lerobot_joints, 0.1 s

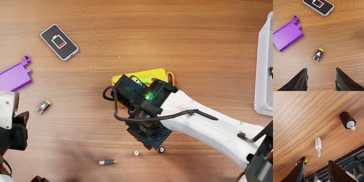R joints 52 98 69 -62 -11 93, 152 3 96, -18 11 -98, -67 -74 4, 27. L joints 42 41 39 -56 32 41, 199 307 180, 69 -9 -72, -14 -99 0, 30. Camera 19 35 906, 31 -2 -95, -1 -100 1
{"right_j1.pos": 52.1, "right_j2.pos": 97.8, "right_j3.pos": 68.9, "right_j4.pos": -62.4, "right_j5.pos": -11.5, "right_j6.pos": 93.4, "right_grip.pos": 29, "left_j1.pos": 41.8, "left_j2.pos": 41.0, "left_j3.pos": 38.9, "left_j4.pos": -55.6, "left_j5.pos": 32.5, "left_j6.pos": 40.8, "left_grip.pos": 32}

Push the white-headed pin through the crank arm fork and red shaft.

{"right_j1.pos": 53.1, "right_j2.pos": 95.0, "right_j3.pos": 65.1, "right_j4.pos": -60.4, "right_j5.pos": -14.6, "right_j6.pos": 92.2, "right_grip.pos": 28, "left_j1.pos": 41.9, "left_j2.pos": 40.8, "left_j3.pos": 39.7, "left_j4.pos": -56.0, "left_j5.pos": 33.2, "left_j6.pos": 40.1, "left_grip.pos": 31}
